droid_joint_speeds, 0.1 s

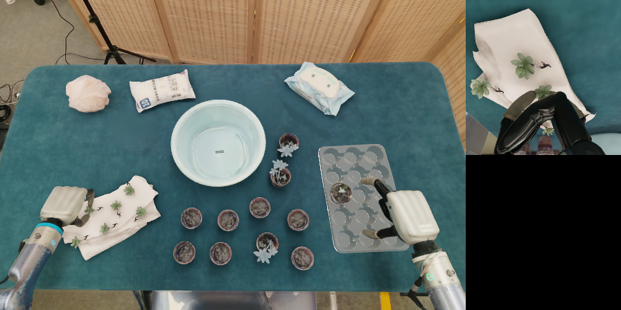R joints 12 -71 3 -100 -81 76 -7, 341 -325 156, 27 63 -72, 94 -1 34, 102, tips -24 72 137, -34 160 141, -29 81 87, -42 78 75, -55 82 61. L joints -33 -75 -2 -80 55 45 22, 402 374 36, -6 -37 -93, 99 -16 0, 20, tips 27 94 112, 48 115 133, 46 76 89, 53 76 66, 69 76 56. Camera 209 -26 859, 37 0 -93, -6 -100 -2

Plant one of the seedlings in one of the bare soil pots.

[0.00, 0.00, 0.00, 0.00, 0.00, 0.00, 0.00, 0.00, 0.000, 0.000, 0.000, 0.000, 0.000, 0.000, 0.000, 0.000, 0.000, 0.000, 0.000, 0.000, 0.000, 0.000, 0.000, -0.01, 0.13, -0.01, -0.18, -0.04, 0.01, 0.04, 0.81, 0.000, 0.000, 0.000, 0.000, 0.000, 0.000, 0.000, 0.000, 0.000, 0.000, 0.000, 0.000, 0.000, 0.000, 0.000]
